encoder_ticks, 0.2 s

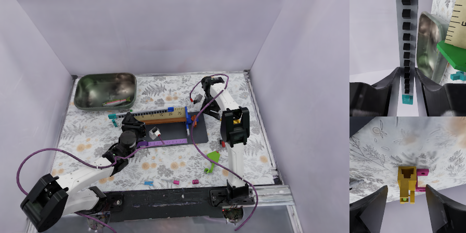R joints 9 135 116 -74 12 -51, 427 -303 56, -2 -23 -97, 87 -48 10, 62. L joints -43 73 31 29 -33 80, 346 153 202, 97 -14 -19, -20 -1 -98, 22. Camera -81 -27 966, 48 -3 -88, -4 -100 1
2148,3580,3365,1203,2188,1465,62,1560,2884,2405,2374,1669,2958,22

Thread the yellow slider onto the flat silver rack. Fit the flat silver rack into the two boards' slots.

2155,3583,3365,1187,2223,1474,63,1560,2884,2405,2374,1669,2958,0
